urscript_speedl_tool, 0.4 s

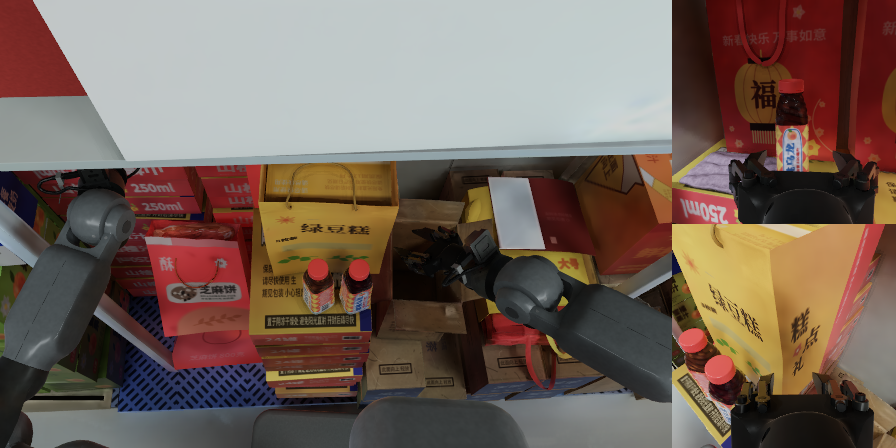R 158 1011 451, -49 68 55, 72 -3 69, 52. L -430 923 687, -24 21 95, 97 1 24, 88. Camera 1077, 2 90 43, 100 -2 0

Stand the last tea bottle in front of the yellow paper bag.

speedl(in_tool([0.000, 0.000, 0.000, 0.00, 0.00, 0.00]), a=5) # right
rq_move(106) # right
speedl(in_tool([0.008, -0.007, 0.005, 0.03, -0.01, -0.01]), a=5) # left
rq_move(0) # left
